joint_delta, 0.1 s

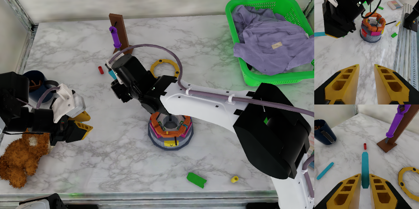R joints 53 124 91 -6 8 7, 385 149 97, 59 52 -62, 66 -75 -1, 15. L joints 11 73 51 -63 48 73, 224 215 144, 18 -73 -66, -92 -36 15, 28. Camera -4 8 696, 45 4 -89, -1 -100 -5

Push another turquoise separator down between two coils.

R488345305776399376485 L472613681408544250501
